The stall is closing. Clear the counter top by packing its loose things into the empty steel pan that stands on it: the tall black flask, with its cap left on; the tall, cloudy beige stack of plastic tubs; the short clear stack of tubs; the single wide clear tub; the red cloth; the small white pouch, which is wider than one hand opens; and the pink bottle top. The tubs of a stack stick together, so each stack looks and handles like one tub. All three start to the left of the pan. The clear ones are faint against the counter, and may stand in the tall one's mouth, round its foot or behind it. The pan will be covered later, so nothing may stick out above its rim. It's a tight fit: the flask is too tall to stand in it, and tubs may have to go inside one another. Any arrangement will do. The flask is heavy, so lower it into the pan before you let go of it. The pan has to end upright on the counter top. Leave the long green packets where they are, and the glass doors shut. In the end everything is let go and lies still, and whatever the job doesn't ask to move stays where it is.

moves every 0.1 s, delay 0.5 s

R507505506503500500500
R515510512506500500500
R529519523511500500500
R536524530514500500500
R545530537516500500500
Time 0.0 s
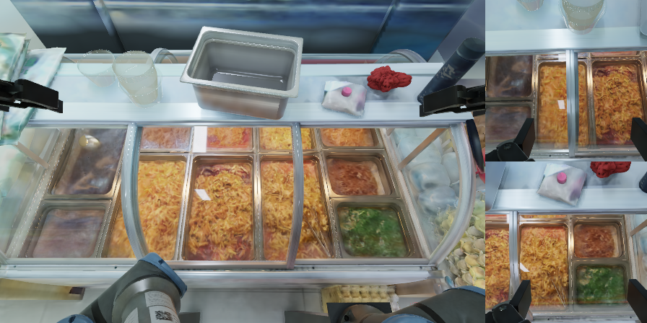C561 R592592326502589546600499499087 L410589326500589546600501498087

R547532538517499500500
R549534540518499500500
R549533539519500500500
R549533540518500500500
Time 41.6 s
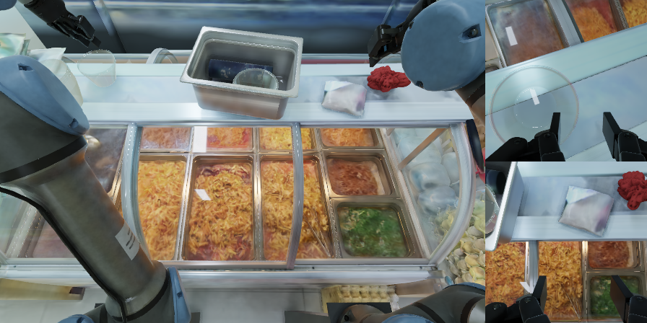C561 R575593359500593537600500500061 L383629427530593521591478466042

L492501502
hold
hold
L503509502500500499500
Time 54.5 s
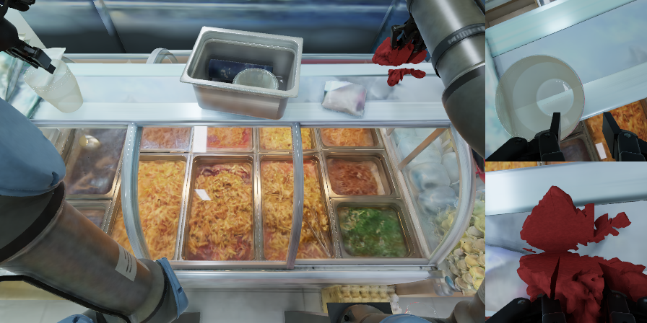C561 R622631416500600501600500491032 L366622392503595532593508465041

R428480486502460496490
R429482488502461496490
R428487489502461496490
R429490489502461496490
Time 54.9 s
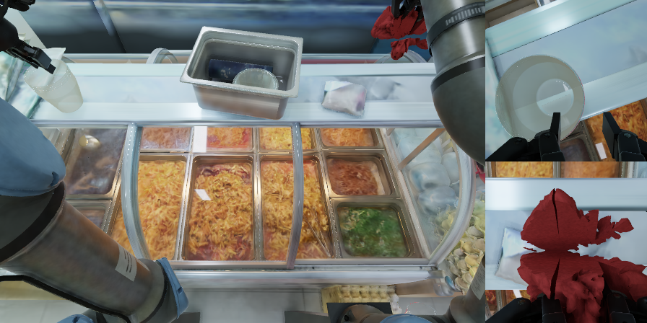C561 R610611417501600502600499506032 L366622392503595532593508465041

R427496491502463496490
R427500491502465496490
R426505493502467497490
R426509494502467497490
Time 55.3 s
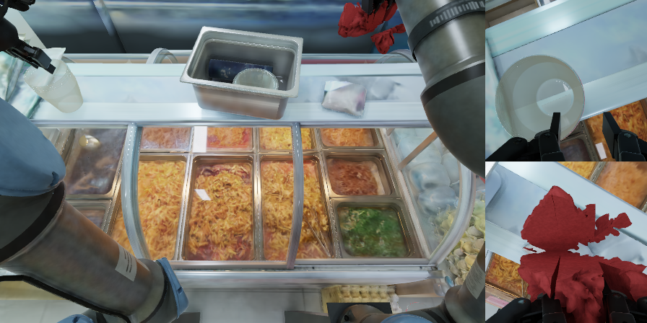C561 R584603413505600505585493552032 L366622392503595532593508465041

R426511495502467497490
R426511495502466496490
R429510495502467496490
R432512496501469497490
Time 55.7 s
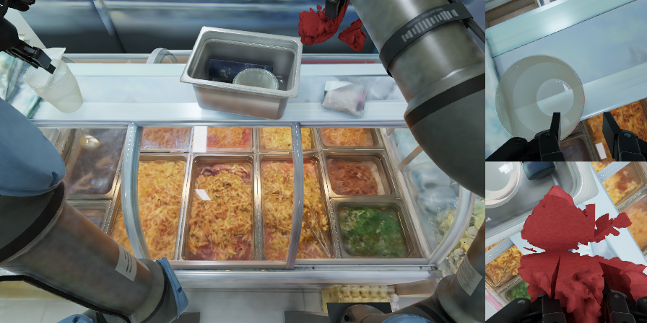C561 R557603410506599510552488585032 L366622392503595532593508465041

R447510496501476498490
R459507497501482498490
R479502498501491499490
R491501500500496499490
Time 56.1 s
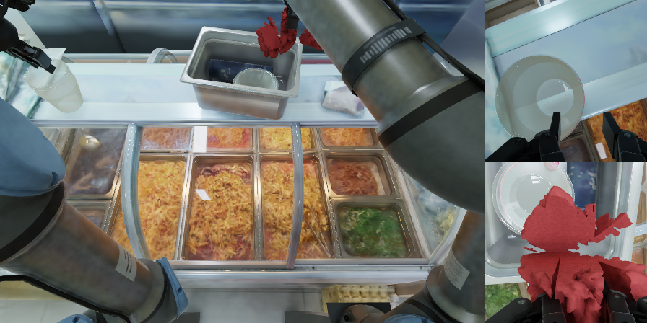C561 R530607408505599515511485598032 L366622392503595532593508465041

hold
hold
hold
hold
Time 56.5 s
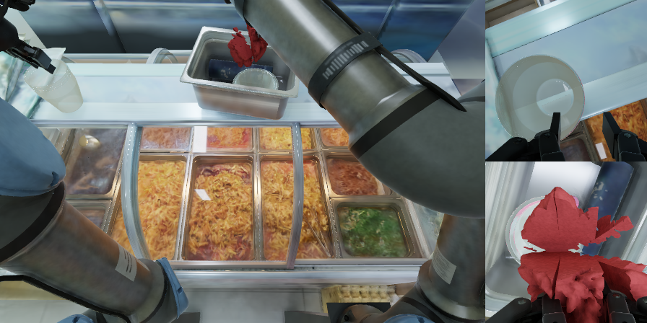C561 R511610407504598517482484597032 L366622392503595532593508465041

R501511498496500501490
R501523496491501502490
R501537494488501503490
R501542493488501503490
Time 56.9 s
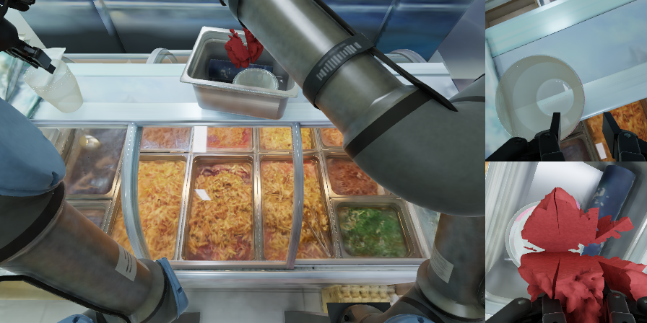C561 R510611407504598517480484597032 L366622392503595532593508465041

R502542493492500502490
R502540494496500501490
R501533497
R501528498
R501525499
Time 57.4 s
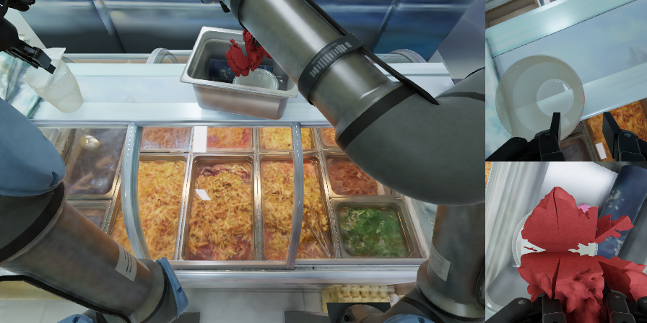C561 R510619405501600507481494598032 L366622392503595532593508465041

R502527499
R503527498
R504530498
R500500500500500500465
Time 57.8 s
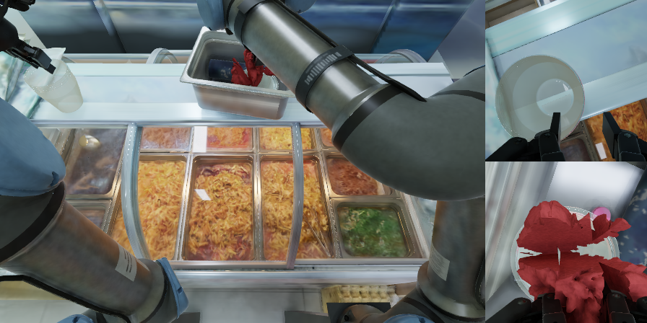C561 R511633404500600502481498598032 L366622392503595532593508465041

R500500500500500500466
R498481500500500500466
R498493500500500500466
R499496500
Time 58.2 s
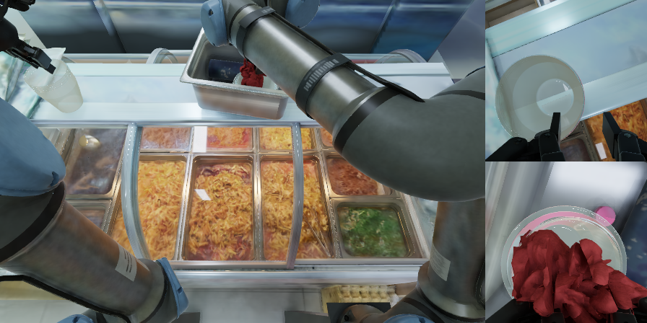C561 R511639404499600503481497598034 L366622392503595532593508465041

R499498500
hold
hold
hold
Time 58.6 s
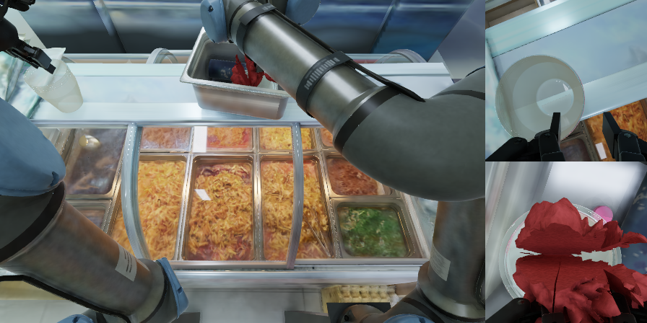C561 R511638404499600503481497598034 L366622392503595532593508465041

hold
hold
hold
hold
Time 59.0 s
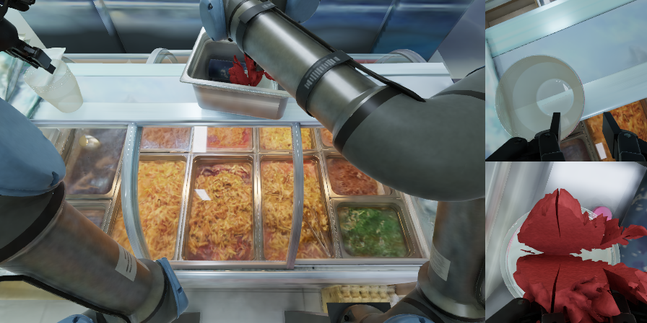C561 R511637404499600503481497598034 L366622392503595532593508465041

R501498493499500499490
R501496487
R502502488
R501509494
R501515498
R501515499
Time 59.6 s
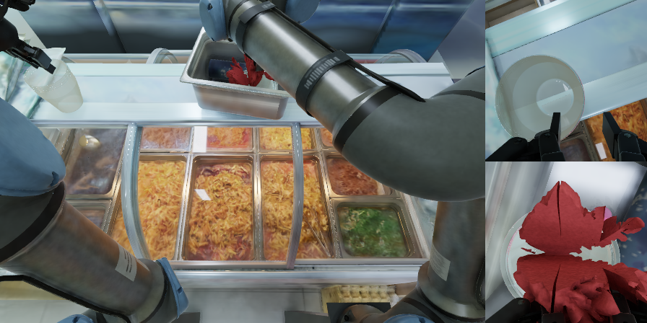C561 R511637404499600502481497598034 L366622392503595532593508465041

R501515499
R502515500
R502516500
R502516500
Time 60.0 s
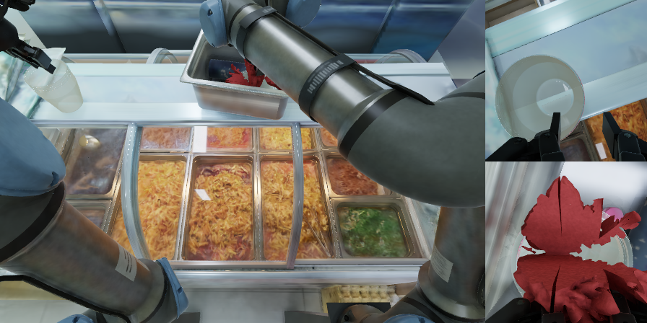C561 R511639401500600502481498598034 L366622392503595532593508465041

R502512499
R503508499
R503505499
R502505499
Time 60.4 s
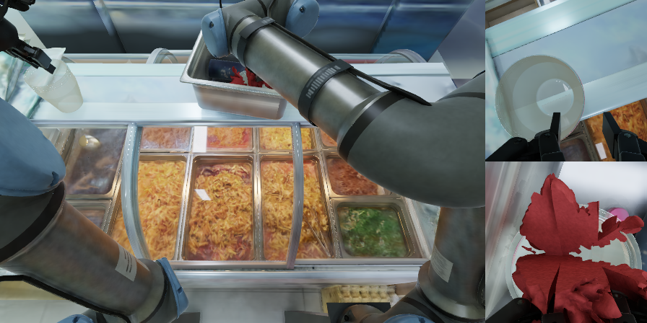C561 R511643401500600502481498598034 L366622392503595532593508465041

R502505499
R502505499
R502505499
R502505499
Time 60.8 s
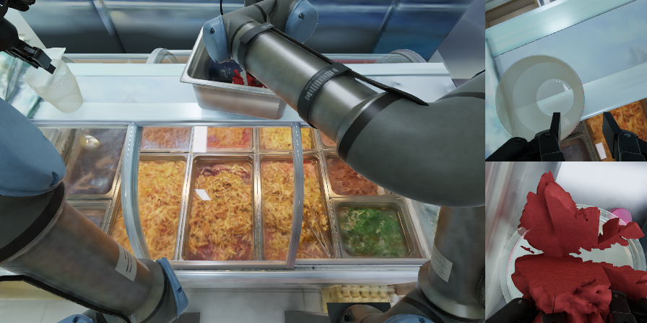C561 R511646401499600503481497598034 L366622392503595532593508465041

R502505499
R502504499
R502504499
R502504499
R502504499
R502502499499500499516
R502500499499500499516
R502500499499500499516
R501501500499500500512
R501502500
hold
R501493500
